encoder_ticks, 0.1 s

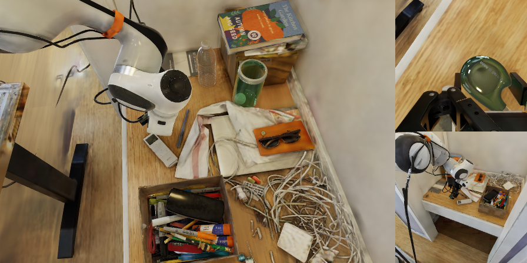R joints 3 43 -4 -94 26 117 37, 607 76 43, -27 36 -89, 80 61 1, 62. Camera 720 -371 769, 3 46 -89, 100 -7 0
2083,2537,2000,979,2343,3382,2465,62

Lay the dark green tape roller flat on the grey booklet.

2108,2514,2012,966,2378,3391,2551,22
